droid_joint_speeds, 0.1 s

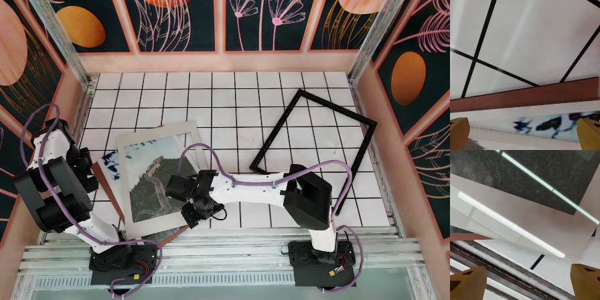R joints 75 112 83 -55 1 38, 117 62 58, 5 9 -99, 56 -83 -4, 62. L joints 28 93 64 -60 0 -88, 247 436 72, 0 0 -100, 90 43 0, 79. Camera -165 1 948, 50 -1 -87, -2 -100 0

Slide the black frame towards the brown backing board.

[0.28, 0.07, -0.03, 0.06, 0.16, 0.16, 0.34, 0.00, 0.00, 0.00, 0.00, 0.00, 0.00, 0.14]
